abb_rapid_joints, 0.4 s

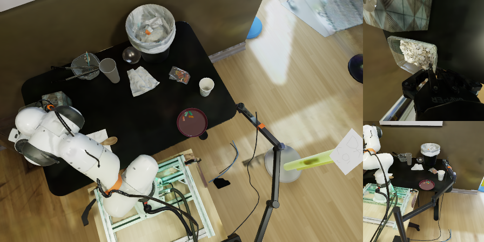R joints 33 47 9 -100 -104 167 40, 513 496 68, 52 26 -81, -83 -4 -55, 12. Camera -93 -168 1341, 28 -11 -95, -36 -93 0
MoveAbsJ [32.9,47.5,8.8,-100.2,-103.9,167.1,39.9], vmax, fine, tool0;
g_MoveTo 12.0;

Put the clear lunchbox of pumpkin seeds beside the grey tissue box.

MoveAbsJ [31.1,51.4,9.0,-96.3,-105.7,170.9,38.5], vmax, fine, tool0;
g_MoveTo 12.3;
